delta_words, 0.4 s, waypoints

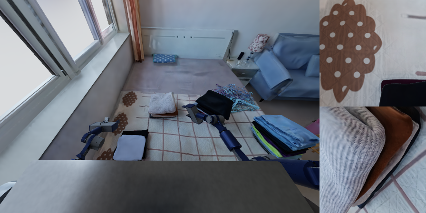R 246 731 573, -24 65 72, 50 72 -48, 86. L -371 730 455, 2 66 75, 100 -3 -1, 86. Base. Camera 1000, 1 76 65, 100 -2 0

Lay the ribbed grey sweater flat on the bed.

R left 8 up 3 away 25 tipnear 4 cw 8 tipleft 10 L down 1 tipaway 0 B500500500
